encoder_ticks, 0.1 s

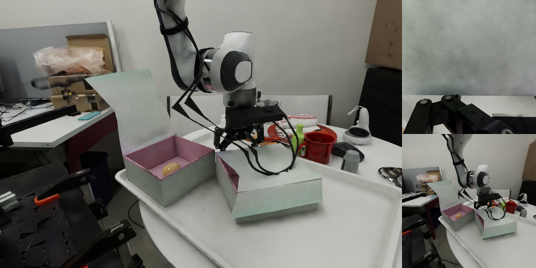R joints -10 46 8 -111 -17 156 -47, 597 -3 58, -1 0 -100, -86 52 0, 82. Camera 142 -382 390, 59 71 -39, 75 -66 -6
1935,2571,2139,786,1853,3825,1512,82

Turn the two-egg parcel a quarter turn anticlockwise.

1860,2525,2157,682,1807,3879,1373,83
